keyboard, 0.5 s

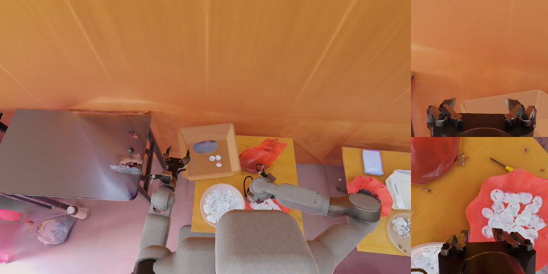R 244 1283 282, 7 99 10, 73 2 -68, 41. L -136 1138 501, 17 27 95, 98 -3 -17, 88. Camera 1403, -1 90 44, 100 1 0

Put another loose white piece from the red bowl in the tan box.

R> d22 f38 s18 k1 e3
